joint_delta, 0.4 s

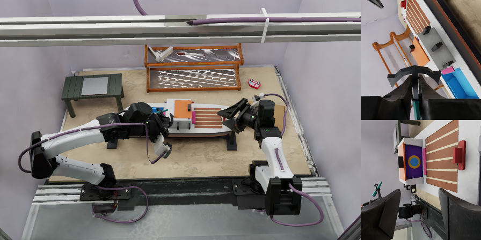R joints -2 32 24 -12 -42 61, 218 -177 204, 72 63 -28, -2 -38 -92, 61. L joints -70 48 50 -34 -7 90, 153 51 258, 40 -75 -53, -17 50 -85, 8. Camera -638 29 1172, 66 -2 -75, -4 -100 0

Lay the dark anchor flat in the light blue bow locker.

R607623640532469517501 L602457452675685594492
